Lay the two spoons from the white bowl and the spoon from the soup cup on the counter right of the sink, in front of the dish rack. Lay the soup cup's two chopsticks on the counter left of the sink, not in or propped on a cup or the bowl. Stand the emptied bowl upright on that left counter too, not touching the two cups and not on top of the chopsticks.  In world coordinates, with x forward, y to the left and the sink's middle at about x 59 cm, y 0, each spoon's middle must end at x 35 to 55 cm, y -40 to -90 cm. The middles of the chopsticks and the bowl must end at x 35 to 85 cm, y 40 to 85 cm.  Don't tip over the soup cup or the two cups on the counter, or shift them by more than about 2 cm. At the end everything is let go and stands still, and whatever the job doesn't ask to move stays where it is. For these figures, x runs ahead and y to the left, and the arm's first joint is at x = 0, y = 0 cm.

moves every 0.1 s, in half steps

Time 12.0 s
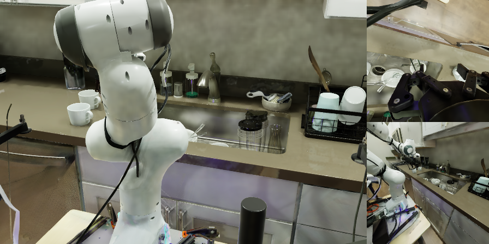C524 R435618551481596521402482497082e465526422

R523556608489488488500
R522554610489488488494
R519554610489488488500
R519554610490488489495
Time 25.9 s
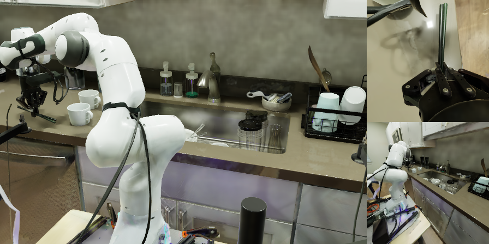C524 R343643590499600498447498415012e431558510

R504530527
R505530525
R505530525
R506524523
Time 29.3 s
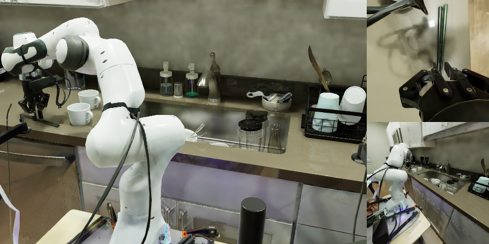C524 R343648593500600500448500415027e430561511

R506458499
R511420498
R529406493498502496500
R544406488494502494500
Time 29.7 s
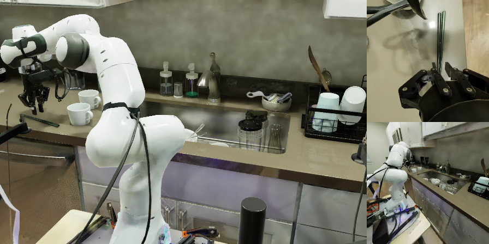C524 R345639593502600500447501415028e431559510

R560420482493502493507
R567434477491502492507
R578448472490502493511
R586456468488502492507
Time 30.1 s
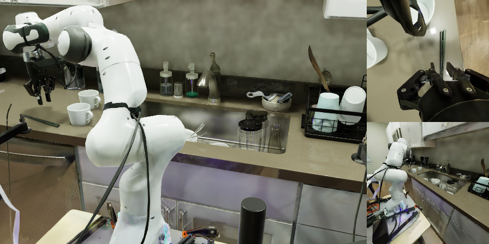C524 R355629593507600497446501416038e434554508

R567470470492502495500
R570476467492502495500
R572482463492502495500
R582486463490504493500
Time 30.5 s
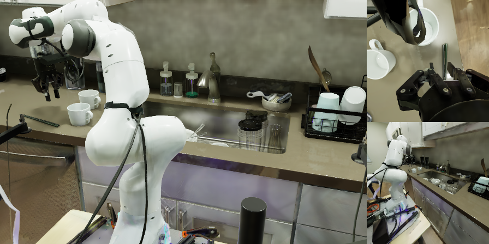C524 R365625591511599494445501416040e438549506

R589486463491504492500
R596488463491504492500
R600490460491504492500
R603494460491504492500
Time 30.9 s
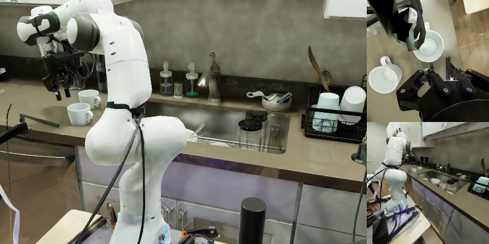C524 R377624588516598490444500417040e443544504

R606494459491504492500
R606496459491504492500
R606498459491504492500
R602502461492504495500
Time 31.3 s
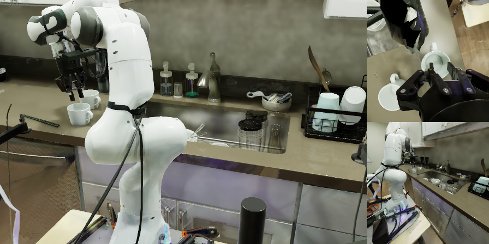C524 R392623585521597486443501418040e448539500

R601504463492504495500
R598510466492506495500
R596516470492506495500
R593524475492504495500
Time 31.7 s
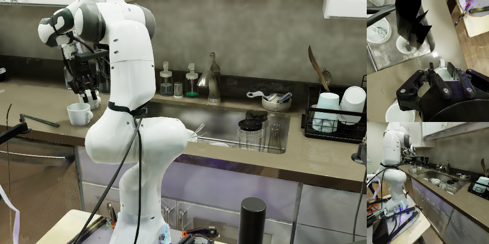C524 R406625583526595482441500419040e452536497

R591528481493504496500
R590536487495504497500
R588540493496504495500
R585548501
